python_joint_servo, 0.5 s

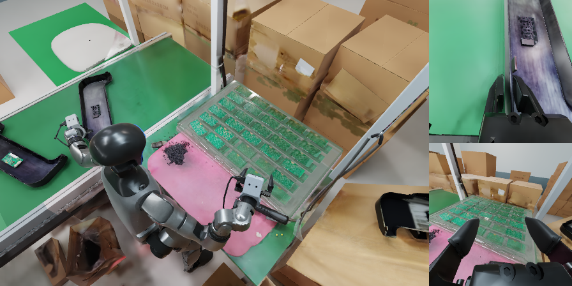R joints -32 -59 -54 -22 22 77 64, 296 -281 294, 92 38 -12, 39 -92 7, 76. L joints 20 45 79 37 -32 47 -23, 0 553 20, 38 61 -70, 91 -40 14, 14. Camera -54 -431 1000, 39 40 -83, 71 -70 0
right.servo_j([-0.559, -1.034, -0.944, -0.391, 0.376, 1.344, 1.116])
right.gripper.move(0.076)
left.servo_j([0.347, 0.791, 1.381, 0.637, -0.559, 0.825, -0.394])
left.gripper.move(0.014)

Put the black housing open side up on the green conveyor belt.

right.servo_j([-0.560, -1.028, -0.948, -0.392, 0.376, 1.344, 1.115])
right.gripper.move(0.068)
left.servo_j([0.379, 0.798, 1.360, 0.645, -0.551, 0.826, -0.393])
left.gripper.move(0.061)
